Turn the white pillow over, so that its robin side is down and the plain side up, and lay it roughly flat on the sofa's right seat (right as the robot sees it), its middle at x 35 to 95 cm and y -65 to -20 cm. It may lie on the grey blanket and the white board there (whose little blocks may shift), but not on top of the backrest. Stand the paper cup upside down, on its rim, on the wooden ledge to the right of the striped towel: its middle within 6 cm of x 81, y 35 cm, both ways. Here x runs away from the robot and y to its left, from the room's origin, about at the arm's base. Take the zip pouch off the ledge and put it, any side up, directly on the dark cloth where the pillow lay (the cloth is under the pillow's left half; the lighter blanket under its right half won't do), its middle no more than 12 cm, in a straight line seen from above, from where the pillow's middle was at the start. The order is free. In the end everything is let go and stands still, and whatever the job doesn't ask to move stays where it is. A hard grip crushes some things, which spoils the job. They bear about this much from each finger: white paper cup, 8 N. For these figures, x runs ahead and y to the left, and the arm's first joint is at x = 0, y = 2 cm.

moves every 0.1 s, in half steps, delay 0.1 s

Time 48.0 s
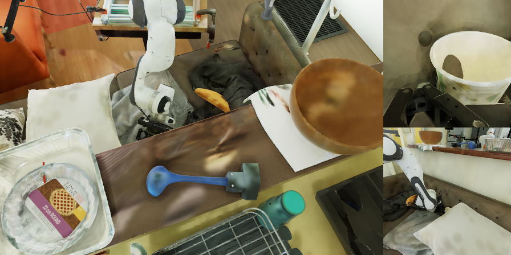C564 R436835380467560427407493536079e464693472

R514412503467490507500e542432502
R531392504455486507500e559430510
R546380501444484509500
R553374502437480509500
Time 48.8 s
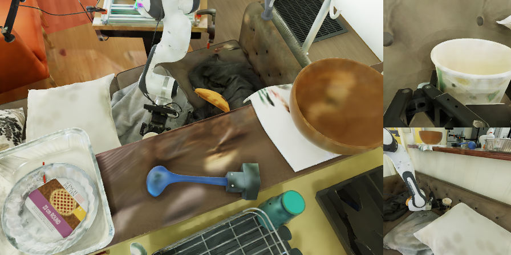C564 R449806376480512403402500520079e478686476

R511408472459490507500
R506412475473496506500
R501412487489502502500
R499408498503508501500
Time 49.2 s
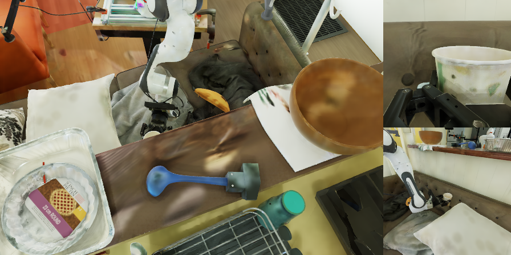C564 R451795371486496401401500514079e481684477

R496408519515510498500
R491412534526512496500
R491434534522510498500
R491452530515508498500e511418514
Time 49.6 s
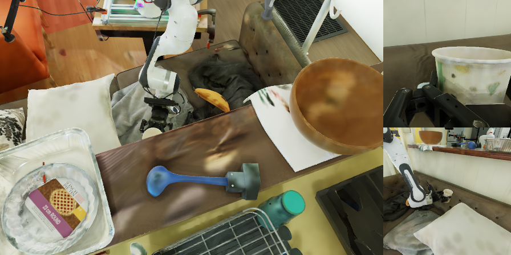C564 R452786372484502401401501516079e483675478

R491472520507506500500e506454510
R492488514
R493494507
R492494503
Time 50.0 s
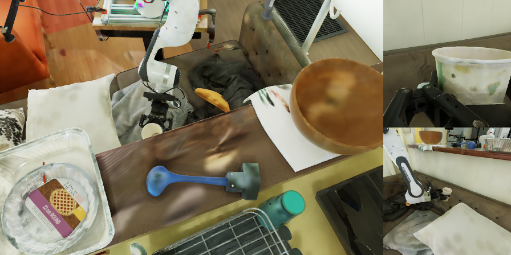C564 R451782375482507402402500518079e485667480

R494492499
R496492498
R496492498
R497494499
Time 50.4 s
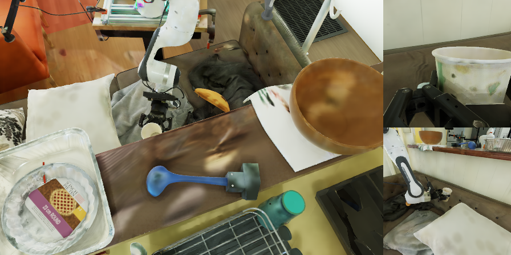C564 R451782375482507402402500518079e485666480

R497498499
hold
hold
hold
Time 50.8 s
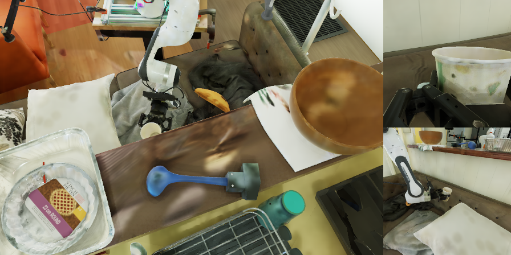C564 R450781375481507402402501519079e485666480

hold
R515468512502498518500
R529436524500496533500
R544404536499494546500
R553384542497492552500
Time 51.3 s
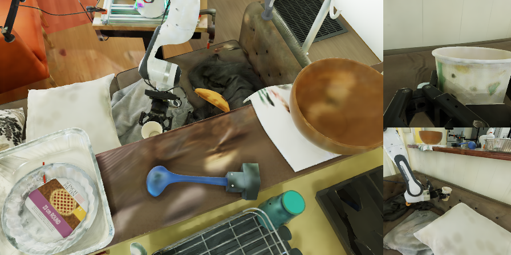C564 R453776376481506402402488518079e487662483

R555378546497490554500
R551378543498490556500
R548382538499490558500
R547386532501490557500
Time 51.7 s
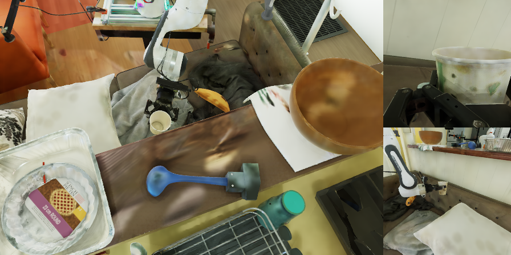C564 R460763381484502401408464514079e494652490

R546388528501490557500
R548390524501488557500
R550394523502488556500
R553396521505488556500
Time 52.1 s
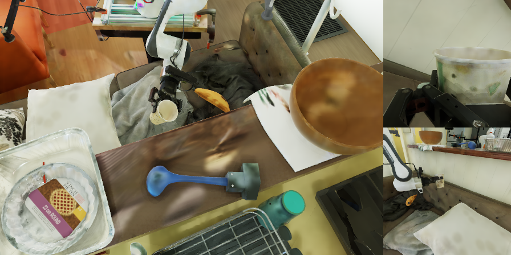C564 R467748385488498401421439510079e497642499

R555398519505486556500
R557396518505486556500
R557394516505486556500
R556394514505488556500
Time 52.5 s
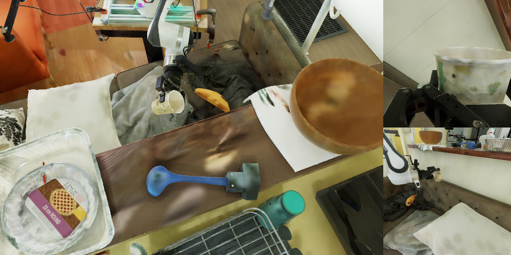C564 R474734388494498400442419505079e497631508

R558396508502488556500
R556398502502490556500
R555402493499492558500
R556404483496492557500e475456547
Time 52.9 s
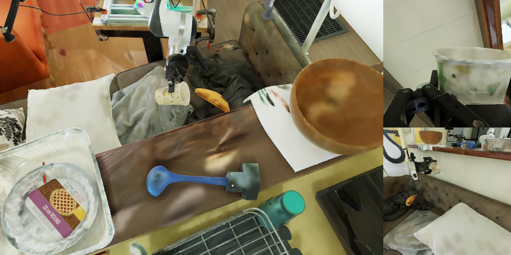C564 R482720389498500400470405501079e493620518

R556406476494492558500
R558408468494492558500
R562408463493492559500
R563404457493492559500
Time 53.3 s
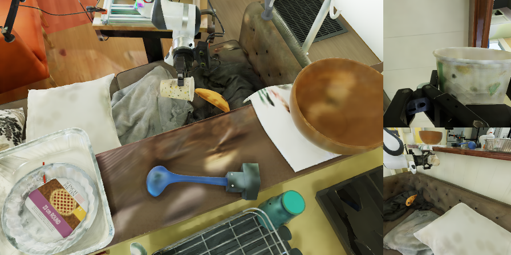C564 R488711388500499400494400501079e491616523

R562402456493494559500
R562400456491494560500
R563398457491494560500
R563398457491494560500
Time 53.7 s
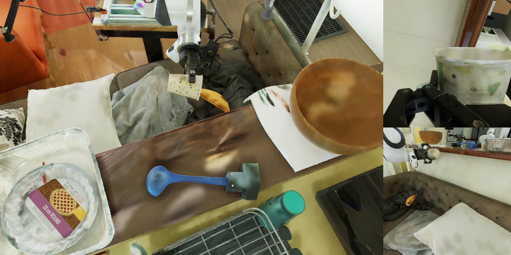C564 R496700384502498400527404502079e490614527

R563396457490494559500
R565394456490494559500
R564398455490494559500
R564400455489494561500
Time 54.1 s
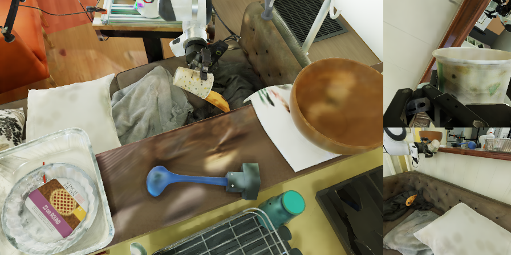C564 R502691380504498400549413504079e490613529

R561410447490492563500
R561418440492492562500
R560432431493490564500
R562442422494486565500
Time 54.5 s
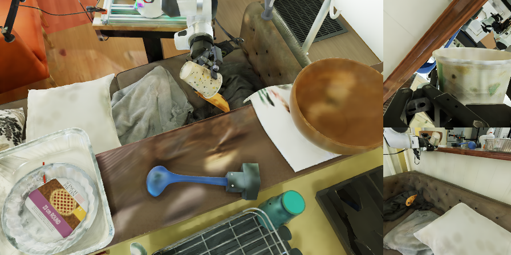C564 R507682374506501400573432504079e491614530

R561450416495486567500
R557456411497486566500
R559460410497486566500
R563464410497486566500
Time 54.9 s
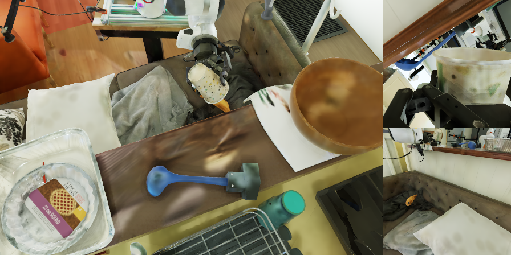C564 R511678367510505401587452506079e495618527

R565474409496486564500
R567484408498486563500e535580425
R565498409497486554500e530586421
R563508413497488547500
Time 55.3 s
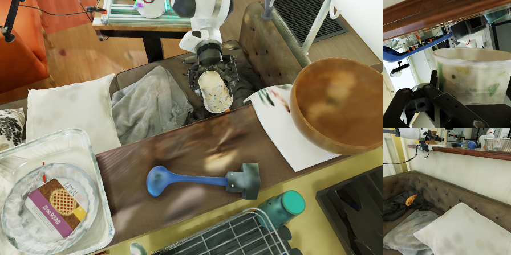C564 R515675356511509401597477509079e499625520

R558512423496490538500
R555518434494490532500
R554518444494490525500
R551518453495490522500
